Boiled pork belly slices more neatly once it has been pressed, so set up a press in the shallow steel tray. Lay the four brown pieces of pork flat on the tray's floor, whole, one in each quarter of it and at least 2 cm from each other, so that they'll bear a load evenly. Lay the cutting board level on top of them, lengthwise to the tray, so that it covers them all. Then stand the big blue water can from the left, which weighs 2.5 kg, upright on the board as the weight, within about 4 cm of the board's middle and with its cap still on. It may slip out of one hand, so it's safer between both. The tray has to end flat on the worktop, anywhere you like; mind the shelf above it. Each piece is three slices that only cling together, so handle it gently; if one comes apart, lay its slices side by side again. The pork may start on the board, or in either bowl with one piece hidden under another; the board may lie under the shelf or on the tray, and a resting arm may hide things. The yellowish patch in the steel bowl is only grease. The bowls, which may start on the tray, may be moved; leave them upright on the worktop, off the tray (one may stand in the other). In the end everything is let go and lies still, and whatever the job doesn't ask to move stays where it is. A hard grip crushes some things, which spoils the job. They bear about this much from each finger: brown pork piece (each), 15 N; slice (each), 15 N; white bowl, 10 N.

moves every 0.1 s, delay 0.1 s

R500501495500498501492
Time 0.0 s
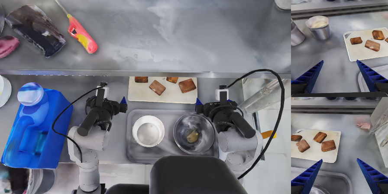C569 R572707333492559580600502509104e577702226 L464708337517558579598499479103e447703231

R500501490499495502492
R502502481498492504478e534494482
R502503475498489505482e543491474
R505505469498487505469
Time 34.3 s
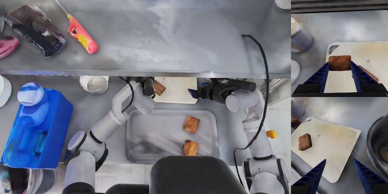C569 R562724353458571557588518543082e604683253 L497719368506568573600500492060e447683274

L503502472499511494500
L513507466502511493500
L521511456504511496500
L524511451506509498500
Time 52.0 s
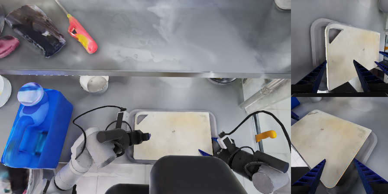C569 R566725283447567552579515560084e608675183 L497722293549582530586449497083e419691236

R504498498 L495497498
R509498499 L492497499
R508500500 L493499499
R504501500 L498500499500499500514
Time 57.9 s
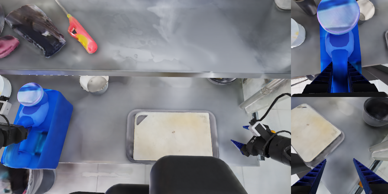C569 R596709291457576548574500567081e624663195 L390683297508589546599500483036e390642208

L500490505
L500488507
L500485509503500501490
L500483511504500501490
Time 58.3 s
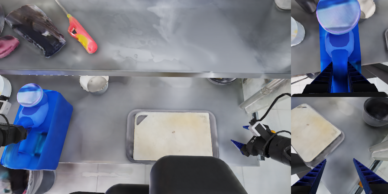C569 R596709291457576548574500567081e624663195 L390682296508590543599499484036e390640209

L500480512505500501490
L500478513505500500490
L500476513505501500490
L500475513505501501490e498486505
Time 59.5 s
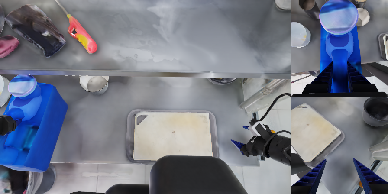C569 R596709291457576548574500567081e624663195 L389665300508590543599499484036e388630216

L501483510505500500490e501488500
L501486509504500501490
L501489508504500501490
L501489508504501501490
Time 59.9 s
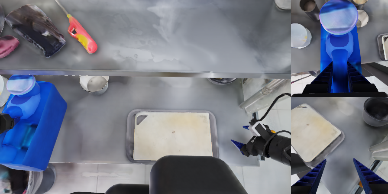C569 R596709291457576548574500567081e624663195 L389663301508590543599499484036e389627216

L501489508505501500490
L501488508505500500490
L501491507504500500490
L501492506
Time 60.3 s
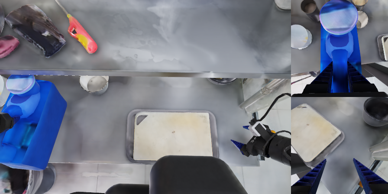C569 R596709291457576548574500567081e624663195 L389662301508589544599499484036e389627216

L501494505
L501495504
L501496503
L501496503
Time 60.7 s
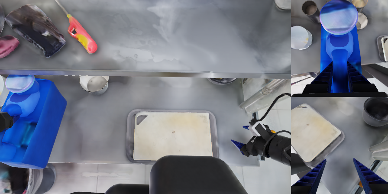C569 R596709291457576548574500567081e624663195 L389661302508589546599500484036e389627216

L500497502
L500498502
L500498502
hold
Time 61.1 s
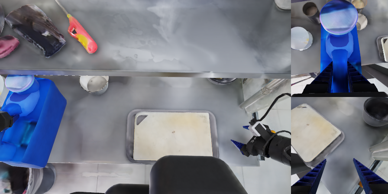C569 R596709291457576548574500567081e624663195 L390661303508588546599500484036e389627216

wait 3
L503500500500501500490
L507500500
L515500499500504500490
L520500499500506500490
L527500499500508500490
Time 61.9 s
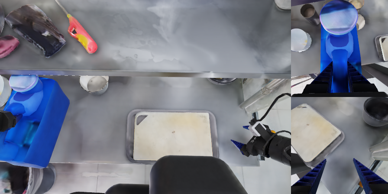C569 R596709291457576548574500567081e624663195 L394660303510588546598500480036e389627216

L531501499500508500490
L539501499500510500490e501494500
L543500499500512501490e500492503
L547502498499513501490
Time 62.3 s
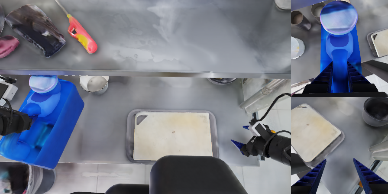C569 R596709291457576548574500567081e624663195 L408660302516588545594500466036e389626217

L548503497499513500490
L552502498499514500490
L553502498499514500490
L553503497499514500490
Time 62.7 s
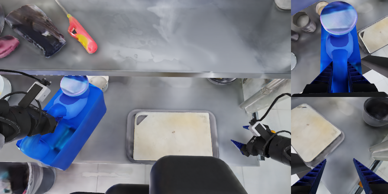C569 R596709291457576548574500567081e624663195 L430660301525588540585500448036e389622222

L553503497500514500490
L552503498500514500490
L552502498499514500490
L552503498499514500490
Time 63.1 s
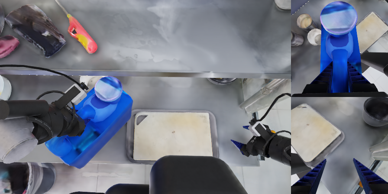C569 R596709291457576548574500567081e624663195 L457660299534588533569500428036e392613233

L551503498499514500490
L551502499499513500490
L551502499499513500490
L550501500500513500490
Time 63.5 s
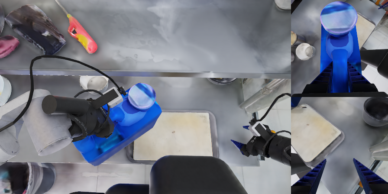C569 R596709291457576548574500567081e624663195 L477660297539588525554500416036e399603244

L550499501500513500490
L551499504500513499490e535473528
L551499504500513499490e538475527
L547499505500511500490
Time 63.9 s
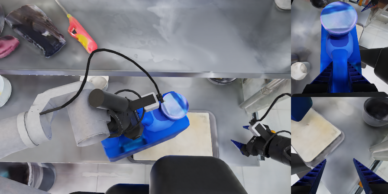C569 R596709291457576548574500567081e624663195 L501661294544588515533500405036e413592257

L546498505500511500490
L545498505500510499490
L542497506500509498490
L536497507500508498490
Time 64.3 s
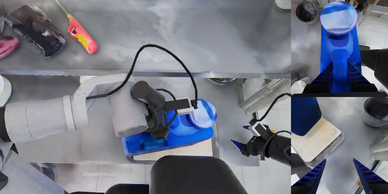C569 R596709291457576548574500567081e624663195 L521661293545589507513500401036e430587268

L533497507499507499490
L526497507500505499490
L520497507500503499490
L512498507
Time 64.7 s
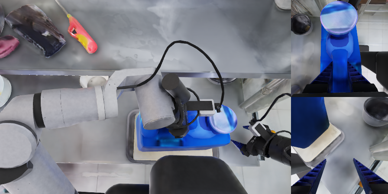C569 R596709291457576548574500567081e624663195 L536661292546589500499500400036e443587274

L506497507499500499490
L500497507
L498497508
L497498507
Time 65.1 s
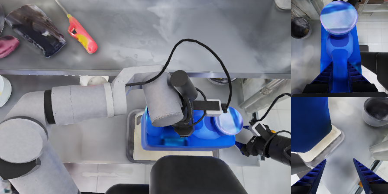C569 R596709291457576548574500567081e624663195 L538661292547589499497500400036e446587275

L497498507
L497498507
L497498507
L497498506
L498499504
L498499503
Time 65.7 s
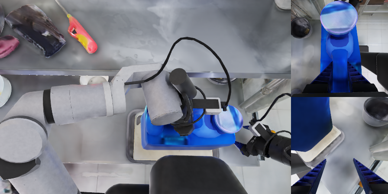C569 R596709291457576548574500567081e624663195 L538661293547588499498500400036e445588275

L498500502
hold
hold
hold
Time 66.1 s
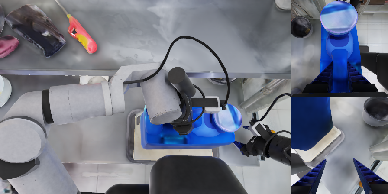C569 R596709291457576548574500567081e624663195 L538660293547588499499500400036e445588275

hold
L500507500
L500515500
L500519499
L500520497
L498515497
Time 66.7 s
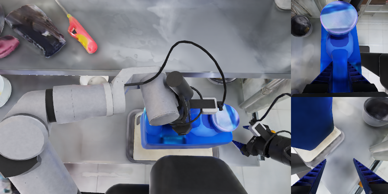C569 R596709291457576548574500567081e624663195 L537666294547588500500500400036e445589276

L496511498
L493508498
L491507499
L488508498
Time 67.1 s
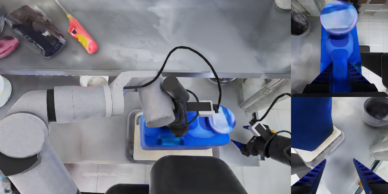C569 R596709291457576548574500567081e624663195 L535670294548588500500500400036e443590277

L488509498
L489509498
L490509497
L491508497
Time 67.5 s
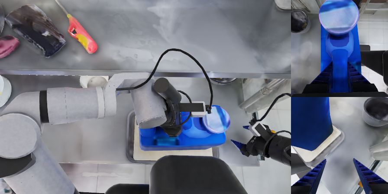C569 R596709291457576548574500567081e624663195 L531672294548588500500500400036e440591276

L492507497
L494505497
L495506497
L496505497
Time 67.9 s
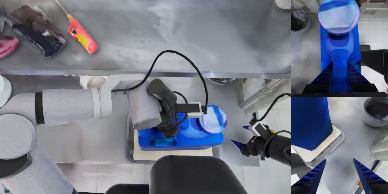C569 R596709291457576548574500567081e624663195 L530673294548588500500500400036e438591276

L497505497
L497505497
L497505497
L497505497
L497505498
L498504498
L498504498
L498503498
L498503498
L498502498
L499502499
L499502499
L499502499
L499502499
L499501499
L499501499
L499501499
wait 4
L499501499500500500535
L499501499500500500535
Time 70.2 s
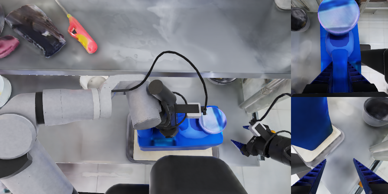C569 R596709291457576548574500567081e624663195 L529674293547588499499500400041e438591276

L501500501500499500528
L503497504501499499509
L501487503
L499478502
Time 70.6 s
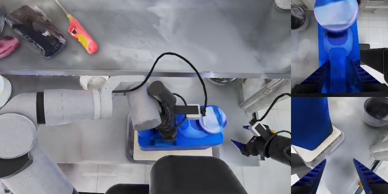C569 R596709291457576548574500567081e624663195 L528674293546589499499499400069e437591275

L497464502
L495454501
L497459503
L499470503
